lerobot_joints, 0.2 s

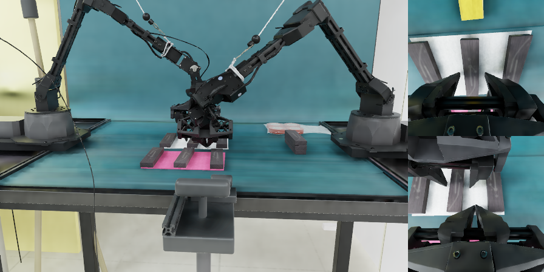R joints 17 42 -5 -46 76 127, 5 -3 15, 72 1 -69, 1 -100 0, 0. L joints 9 26 9 1 53 -80, 68 37 17, 0 -1 -100, -4 -100 1, 51. Camera -936 -62 265, 97 7 -23, 7 -100 0
{"right_j1.pos": 16.9, "right_j2.pos": 41.7, "right_j3.pos": -5.4, "right_j4.pos": -45.6, "right_j5.pos": 75.6, "right_j6.pos": 127.3, "right_grip.pos": 0, "left_j1.pos": 9.0, "left_j2.pos": 26.3, "left_j3.pos": 8.6, "left_j4.pos": 0.9, "left_j5.pos": 53.2, "left_j6.pos": -79.6, "left_grip.pos": 75}

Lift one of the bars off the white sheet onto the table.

{"right_j1.pos": 16.8, "right_j2.pos": 42.3, "right_j3.pos": -5.1, "right_j4.pos": -45.1, "right_j5.pos": 74.9, "right_j6.pos": 127.4, "right_grip.pos": 0, "left_j1.pos": 9.1, "left_j2.pos": 26.3, "left_j3.pos": 8.6, "left_j4.pos": 0.9, "left_j5.pos": 53.2, "left_j6.pos": -80.0, "left_grip.pos": 60}
